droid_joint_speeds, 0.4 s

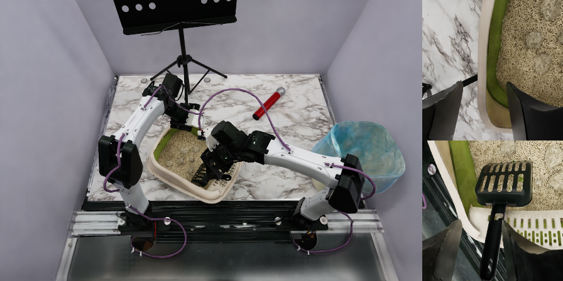R joints 59 87 74 -42 -13 11, 149 40 172, 7 62 -78, 80 -50 -32, 53. L joints -19 102 91 -62 30 92, 364 134 159, 9 -56 -83, -89 33 -32, 56. Camera -161 42 950, 48 0 -88, 0 -100 0

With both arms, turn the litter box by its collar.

[0.14, 0.15, 0.02, 0.03, 0.04, 0.00, 0.36, 0.00, 0.00, 0.01, 0.00, 0.00, -0.01, 0.33]
